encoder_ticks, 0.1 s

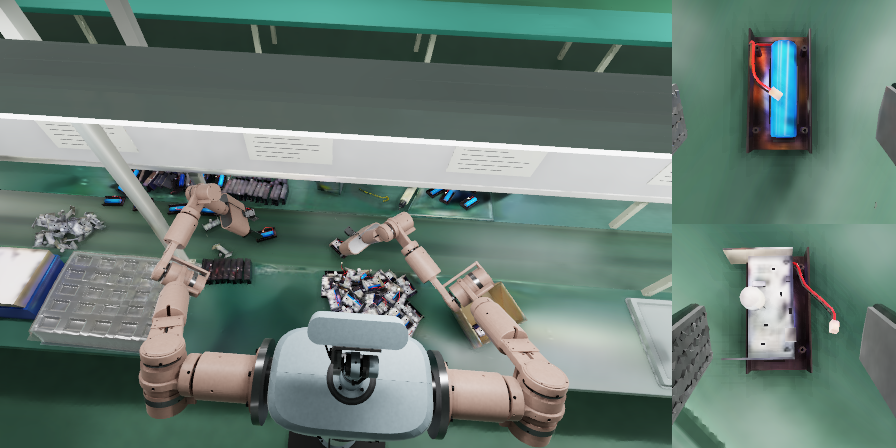R joints -38 98 49 -54 31 70 -6, 582 14 60, 35 35 -87, 70 -72 0, 64. L joints -139 -70 122 -53 -61 77 59, 628 381 62, 19 -46 -87, -93 -38 0, 82. Camera -125 34 1286, 54 2 -84, 7 -100 2
1619,3168,2603,1435,2395,2847,1977,64,464,1254,3438,1447,1348,2922,2720,82

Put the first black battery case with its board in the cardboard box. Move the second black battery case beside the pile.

1622,3172,2604,1439,2395,2848,1977,64,465,1254,3438,1446,1348,2922,2720,82
